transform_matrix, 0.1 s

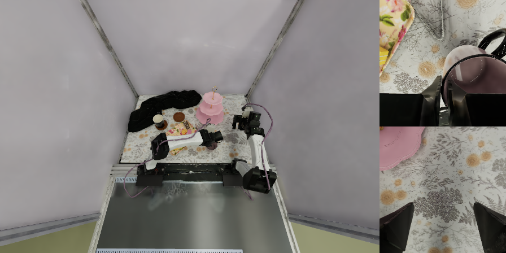R 286 -342 191, 76 0 -65, 0 -100 0, 83. L 179 -102 111, 50 -12 -86, -25 -97 -1, 7. Camera -168 3 961, 49 2 -87, 0 -100 -2
right matrix: 0.650 0.001 0.760 0.286 0.001 -1.000 0.000 -0.342 0.760 0.001 -0.650 0.191; gripper: 0.083
left matrix: 0.829 -0.246 0.502 0.179 -0.214 -0.969 -0.122 -0.102 0.516 -0.006 -0.856 0.111; gripper: 0.007

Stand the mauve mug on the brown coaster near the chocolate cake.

right matrix: 0.650 0.001 0.760 0.286 0.002 -1.000 0.000 -0.342 0.760 0.001 -0.650 0.191; gripper: 0.084
left matrix: 0.811 -0.204 0.548 0.227 -0.175 -0.979 -0.105 -0.065 0.558 -0.011 -0.830 0.162; gripper: 0.000
